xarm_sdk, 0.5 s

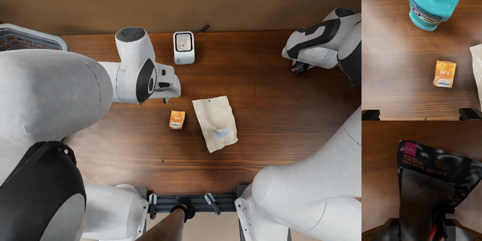R 548 -483 50, 0 0 -100, -32 -95 0, 41. L 336 130 183, -18 -6 -98, 0 -100 6, 77. Camera 23 29 896, 32 1 -95, -2 -100 -1
right.set_servo_cartesian([548.2, -482.9, 50.1, 179.9, 0.1, -19.0])
right.set_gripper_position(445)
left.set_servo_cartesian([336.4, 130.3, 183.2, 176.7, 10.1, -0.6])
left.set_gripper_position(835)

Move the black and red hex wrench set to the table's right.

right.set_servo_cartesian([549.8, -482.7, 25.8, 180.0, 0.1, -18.9])
right.set_gripper_position(373)
left.set_servo_cartesian([328.4, 67.6, 140.7, 179.5, 10.4, -6.8])
left.set_gripper_position(846)
